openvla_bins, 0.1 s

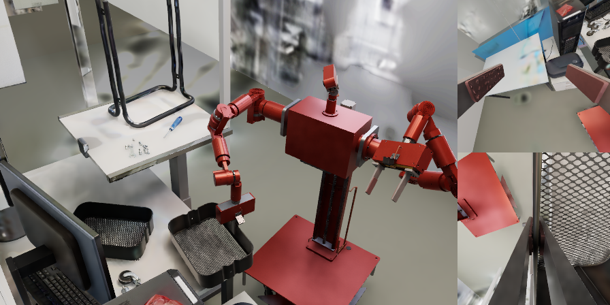R 27 335 1845, -1 80 60, -87 29 -41, 6. L 460 123 1291, -50 85 -14, -47 -13 87, 94. Base. Head -61 23. Camera 1391, 0 -83 -56

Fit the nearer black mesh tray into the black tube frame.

130 126 125 128 128 128 0 128 128 128 128 128 128 255 128 128 128 128 128
